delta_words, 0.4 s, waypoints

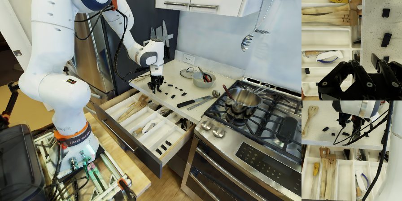R 29 580 850, 0 100 5, 71 -3 70, 38. Camera 638, -1 62 79, 100 1 0

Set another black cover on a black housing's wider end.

R left 28 down 16 away 111 tipnear 3 cw 2 open 1
